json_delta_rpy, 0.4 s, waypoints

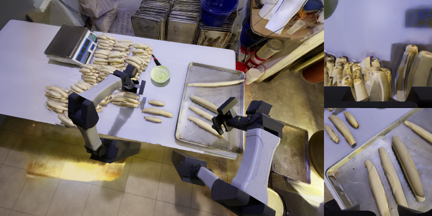R 283 -345 192, 31 42 -85, 78 -63 -2, 74. L 458 268 67, 28 14 -95, -96 4 -28, 32. Camera 113 -75 794, 30 7 -95, 21 -98 -1

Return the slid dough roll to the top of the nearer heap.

{"right": {"position": {"x": -0.1, "y": 0.1, "z": 0.1}, "rotation": {"roll": 0.1, "pitch": 0.0, "yaw": 0.1}}, "left": {"position": {"x": -1.0, "y": 0.1, "z": 1.8}, "rotation": {"roll": -0.1, "pitch": 0.1, "yaw": 0.1}}}
